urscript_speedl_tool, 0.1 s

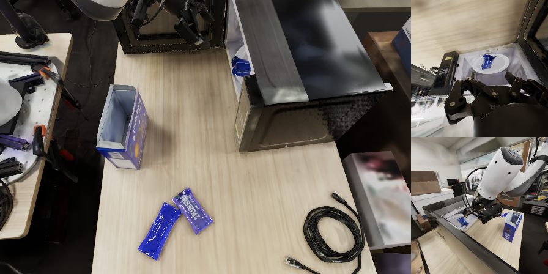R 11 498 556, 63 77 -8, 13 0 99, 87. Camera 705, 0 89 45, 100 0 0

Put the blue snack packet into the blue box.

speedl(in_tool([0.000, 0.006, 0.018, 0.00, 0.00, 0.00]), a=5)
rq_move(0)
